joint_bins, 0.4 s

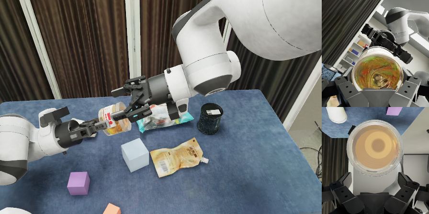R joints 24 1 -7 -139 86 113 -1, 421 92 281, -8 94 -34, -100 -9 1, 85. L joints 46 35 -27 -137 -74 81 85, 419 107 222, 8 -94 34, -83 12 54, 81. Camera -57 -3 722, 73 -5 -68, -4 -100 3

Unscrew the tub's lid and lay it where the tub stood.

127 134 124 127 128 125 120 255 128 128 128 128 128 128 128 122
